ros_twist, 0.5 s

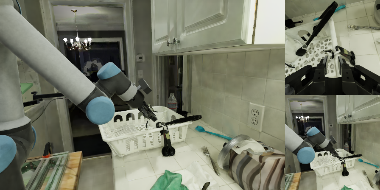R 534 66 181, 67 0 -75, -29 -92 -26, 22. Camera 152 -491 429, 50 84 -22, 85 -52 -4

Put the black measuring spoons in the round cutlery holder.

twist: {linear: {x: 0.015, y: -0.001, z: -0.015}, angular: {x: 0.01, y: 0.01, z: 0.02}}
gripper: {position: 0.022}
